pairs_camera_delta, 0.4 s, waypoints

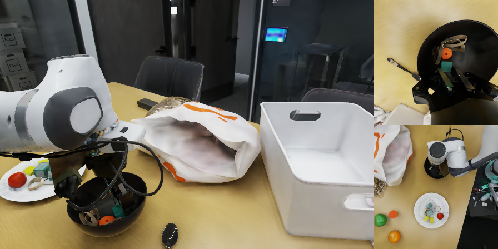R -141 190 555, 17 88 44, -53 -29 79, 30. Camera 447, -3 -89 -45

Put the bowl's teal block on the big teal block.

position x=-7 y=-69 z=-32 rotation rx=-0.1 ry=+0.0 rz=-0.1 grip=-30
